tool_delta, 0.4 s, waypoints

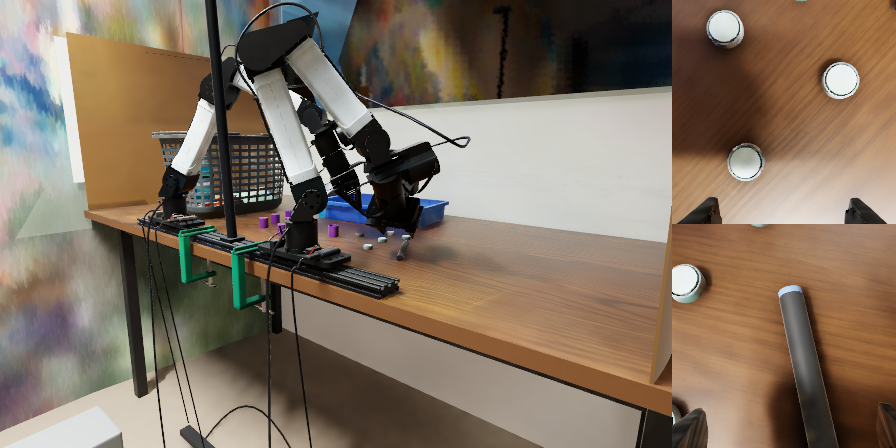R 139 190 866, 26 73 64, 89 7 -44, 62. L 52 149 1007, 45 89 1, 1 1 -100, 44. Camera 242, 0 20 98, 100 0 0

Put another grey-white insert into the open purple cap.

R506507503511524483501 L528526534494498512501
